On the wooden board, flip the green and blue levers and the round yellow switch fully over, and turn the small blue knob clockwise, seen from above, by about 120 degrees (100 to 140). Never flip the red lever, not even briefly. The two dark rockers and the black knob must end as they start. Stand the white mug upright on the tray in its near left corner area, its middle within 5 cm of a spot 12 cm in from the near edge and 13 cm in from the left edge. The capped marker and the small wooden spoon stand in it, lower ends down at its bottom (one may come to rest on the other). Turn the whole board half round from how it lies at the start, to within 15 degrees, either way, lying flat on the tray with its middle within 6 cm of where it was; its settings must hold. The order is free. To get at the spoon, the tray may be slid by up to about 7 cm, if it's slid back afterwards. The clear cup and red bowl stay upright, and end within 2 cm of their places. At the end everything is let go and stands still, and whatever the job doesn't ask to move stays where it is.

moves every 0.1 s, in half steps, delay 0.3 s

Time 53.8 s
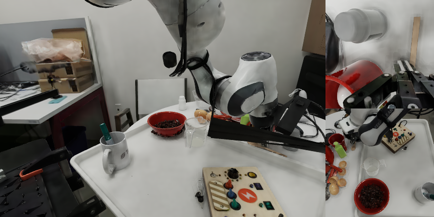C523 R586600389531592522429538440000e484476330

R473506475491498509500
R473504475491498509500
R473504475491498509500
R473504475491498509500
R470506472489498510500
R466506469487496510500
R464506464487496510500
R460506461486496513500
R459506459486496513500
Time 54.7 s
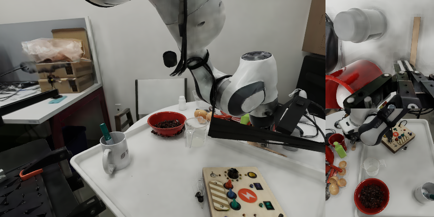C523 R585600389531593522430538440000e484476330

R457506458484496514500
R459506459485498511500
R459506459485498511500
R462506460485498511500
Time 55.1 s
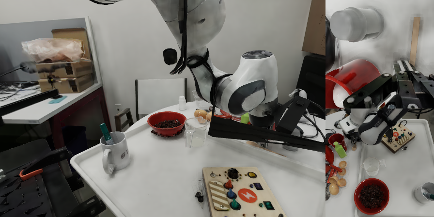C523 R584600388529594520429535438000e484475330

R464504464487498510500
R466504465486498509500
R469504466488498508500
R470504468488498508500
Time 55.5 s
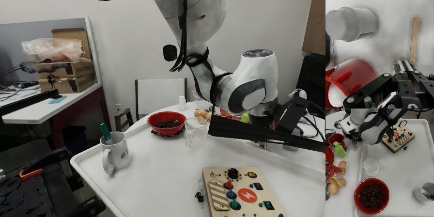C523 R583600387527594519429533438000e484473330

R471504470488498508500
R472504469488498508500
R473504471488498508500
R473504471488498508500
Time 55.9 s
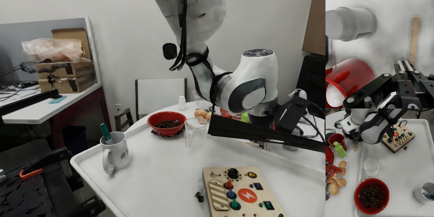C523 R582600387526595519429532437000e484473330

R473504471490498507500
R483504482493500503500
R491502495496500502500
R497496497498500501500
R501490502
R501478502
R501466502
R500460496489500501500
R501454488478502501500
R502450479470504501524
R502448475463506502524
R502456475461508501521
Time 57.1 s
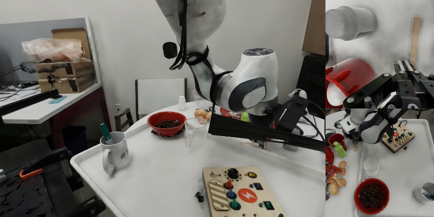C523 R582599386526595517429531436000e483472331

R503466474462510500511
R508474474468510497500
R512482473470508496500
R515488471470508496500
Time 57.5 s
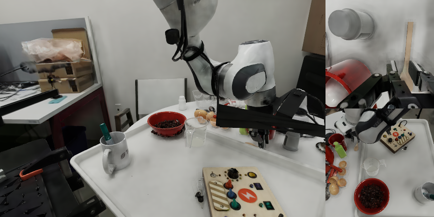C523 R581596384524597504429520433023e480470335

R517492475473508495500
R519488484481508493500
R518486492488506492500
R519482493490506493500
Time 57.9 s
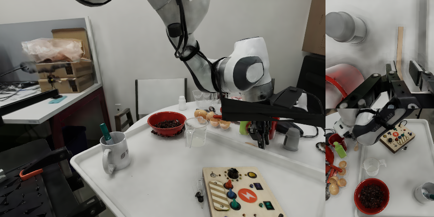C523 R580596381522597490428510432023e478471339

R518480492493506494500
R518478492493506494500
R513480494495506494500
R505486497497504497500
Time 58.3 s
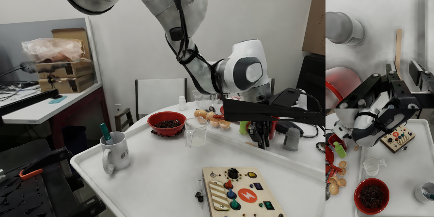C523 R581597380523596486427507432023e477474340

R499494498
R497498499
hold
hold
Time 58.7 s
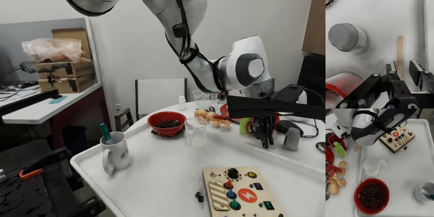C523 R583594380525595483426507433023e477474341

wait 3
R497508499
R497516499500498500500
R497516499
R499522498
R500524500
R503522501
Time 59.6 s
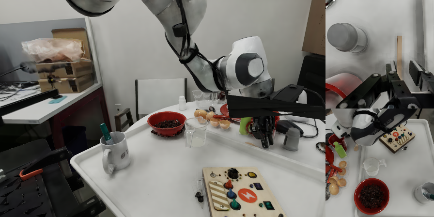C523 R582595380524595482426507433023e477474341

R504520505502496499500
R507518506
R509516505
R509518505
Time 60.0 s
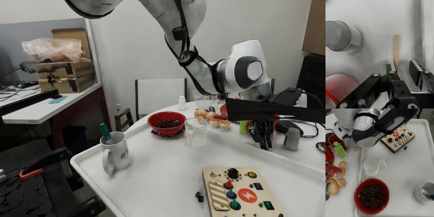C523 R581597379524595482426506433023e477475341

R509518505
R509520505
R510516507
R508512507
